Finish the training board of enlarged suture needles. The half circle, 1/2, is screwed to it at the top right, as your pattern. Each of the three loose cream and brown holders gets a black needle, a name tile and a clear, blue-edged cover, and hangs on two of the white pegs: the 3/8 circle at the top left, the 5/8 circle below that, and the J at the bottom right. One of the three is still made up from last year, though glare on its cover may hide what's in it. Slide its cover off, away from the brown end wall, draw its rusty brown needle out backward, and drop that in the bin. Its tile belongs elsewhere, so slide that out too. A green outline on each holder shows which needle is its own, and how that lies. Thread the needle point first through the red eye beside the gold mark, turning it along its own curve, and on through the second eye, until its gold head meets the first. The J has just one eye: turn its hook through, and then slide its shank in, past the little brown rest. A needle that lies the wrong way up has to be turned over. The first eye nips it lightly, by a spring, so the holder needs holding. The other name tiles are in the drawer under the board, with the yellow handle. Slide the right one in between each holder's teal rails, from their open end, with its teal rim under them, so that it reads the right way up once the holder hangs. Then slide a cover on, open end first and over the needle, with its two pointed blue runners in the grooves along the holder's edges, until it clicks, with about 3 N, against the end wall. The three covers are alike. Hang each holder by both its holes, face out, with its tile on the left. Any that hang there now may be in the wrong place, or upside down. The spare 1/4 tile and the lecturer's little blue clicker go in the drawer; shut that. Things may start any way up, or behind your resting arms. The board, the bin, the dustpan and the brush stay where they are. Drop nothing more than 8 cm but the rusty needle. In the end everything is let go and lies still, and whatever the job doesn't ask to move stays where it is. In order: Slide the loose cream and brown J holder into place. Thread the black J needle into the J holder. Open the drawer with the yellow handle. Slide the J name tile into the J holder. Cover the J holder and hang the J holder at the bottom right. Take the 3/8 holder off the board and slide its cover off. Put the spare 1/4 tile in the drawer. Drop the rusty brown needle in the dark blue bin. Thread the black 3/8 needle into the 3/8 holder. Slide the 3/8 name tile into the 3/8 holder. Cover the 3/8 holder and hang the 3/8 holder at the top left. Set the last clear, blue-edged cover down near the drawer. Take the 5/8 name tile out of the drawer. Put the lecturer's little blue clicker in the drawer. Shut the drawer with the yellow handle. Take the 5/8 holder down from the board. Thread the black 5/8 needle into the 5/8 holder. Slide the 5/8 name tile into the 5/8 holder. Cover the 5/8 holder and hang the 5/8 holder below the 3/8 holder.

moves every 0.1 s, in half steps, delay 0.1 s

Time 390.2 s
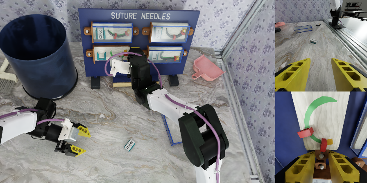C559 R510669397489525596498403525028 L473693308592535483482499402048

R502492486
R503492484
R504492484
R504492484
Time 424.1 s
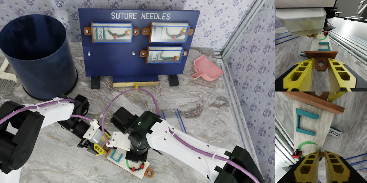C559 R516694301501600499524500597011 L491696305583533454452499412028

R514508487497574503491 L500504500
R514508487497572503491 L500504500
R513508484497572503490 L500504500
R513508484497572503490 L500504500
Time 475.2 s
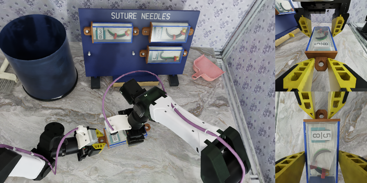C559 R505692319471595492468498595070 L486696313590532531533501406028

R497514503 L498508499
R497514503 L498506499
R496514500 L498506499
R496512500 L498506499
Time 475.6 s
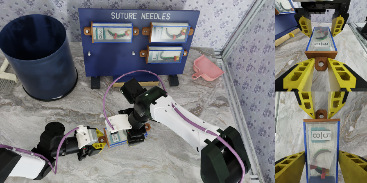C559 R505692320470595491467499595070 L486696314589532532533501406028

R497508501
R497504501
hold
hold
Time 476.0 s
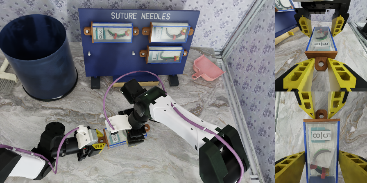C559 R505693320470595490467500594070 L486697313589533531533500406028

hold
L500500500501500498519
L500500500501500498519
R503502503 L501498498501500498515
R507504503502500494490 L505492493502504496500
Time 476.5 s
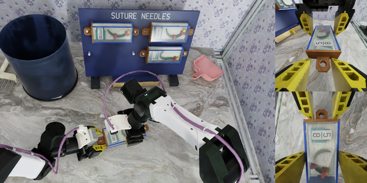C559 R504693319468594489467500594070 L485698314587535534536500407046

R507504503502500494490 L505492493502506494500
R507504503502500494490 L505490493504506495500
R506504502502500494490 L505490493504506495500
R507504503502500494490 L505490493504506495500
R507504503502500494490 L507490494504506495500
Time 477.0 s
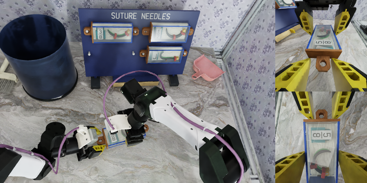C559 R504693319467594489467500594070 L485698314587536534536500407046

R507504503502500494490 L506490496504504495500
R507504503502500494490 L506490496504504495500
R506504501502500494490 L503490497
R506504501502500494490 L503492499
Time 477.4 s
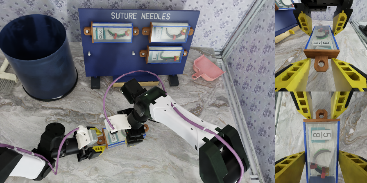C559 R504693320467594489467499594070 L486698314588534532534500406046

R524496506501502494490 L502494501
R539488510501502494490
R548474525506502496490
R553460538514502497490
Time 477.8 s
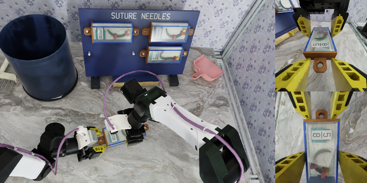C559 R505693320468594490467499594070 L486697313589533532533501406046

R530434572538504503490
R502410598561506511490
R477384631584512516490 L497504501
R459362669606520526490 L498508499495500502500
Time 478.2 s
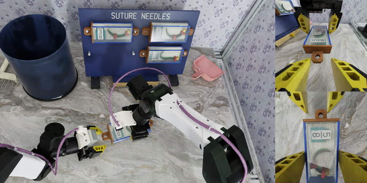C559 R508691324469595496466493594070 L486695314589531534534504406047

R445352696620526534490 L498516490490502504500
R436340716629530544490 L501520477486506503500
R435328731635534551490 L510524461483514504500
R432312747641540556490 L518522447482522501500
